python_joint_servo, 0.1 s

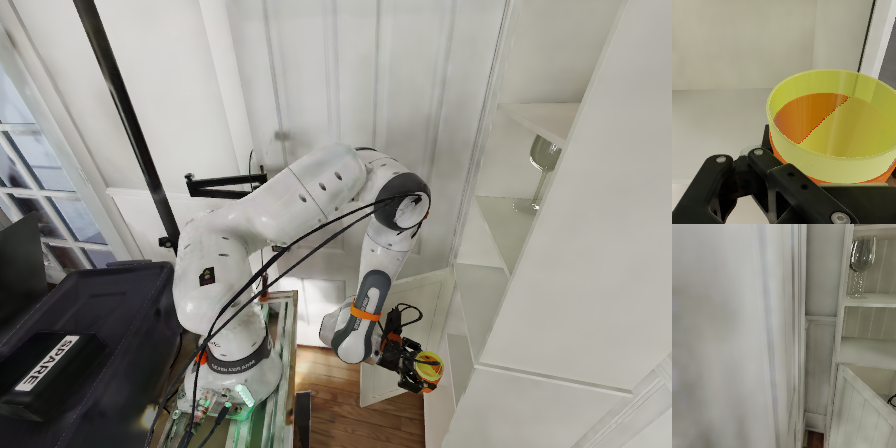R joints 19 62 4 -134 -142 94 9, 468 45 -420, 90 -29 -34, -31 -95 -1, 73. Camera 187 -360 355, 5 85 -53, 100 -8 -4
arm.servo_j([0.337, 1.082, 0.071, -2.339, -2.475, 1.645, 0.150])
arm.gripper.move(0.073)

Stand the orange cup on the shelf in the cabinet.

arm.servo_j([0.314, 1.156, 0.056, -2.206, -2.505, 1.695, 0.112])
arm.gripper.move(0.034)
